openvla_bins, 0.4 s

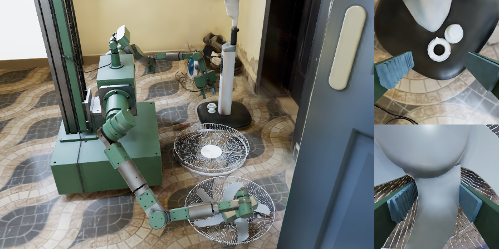R 235 432 1622, 6 55 83, 90 -38 19, 59. L 150 -202 2398, 24 92 32, -75 39 -53, 83. Camera 1311, 0 -83 -56

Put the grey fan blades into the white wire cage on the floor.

129 127 128 128 126 128 220 128 128 128 128 128 128 248
